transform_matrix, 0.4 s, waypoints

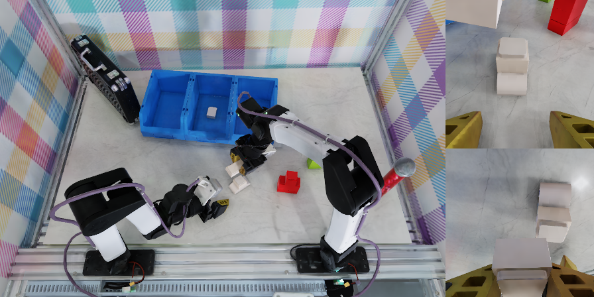R 265 -47 95, -9 39 -91, -83 -54 -15, 31. L 194 12 34, 47 -77 -43, -83 -55 6, 53. Camera -165 -12 950, 50 1 -87, -1 -100 -2
right matrix: 0.550 -0.830 -0.093 0.265 -0.745 -0.538 0.395 -0.047 -0.378 -0.147 -0.914 0.095; gripper: 0.031
left matrix: 0.283 -0.834 0.473 0.194 -0.334 -0.548 -0.766 0.012 0.899 0.059 -0.434 0.034; gripper: 0.053

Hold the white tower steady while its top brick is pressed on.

right matrix: 0.506 -0.840 -0.195 0.245 -0.782 -0.542 0.308 -0.057 -0.364 -0.003 -0.931 0.077; gripper: 0.000
left matrix: 0.224 -0.828 0.514 0.204 -0.324 -0.560 -0.763 0.002 0.919 0.004 -0.393 0.035
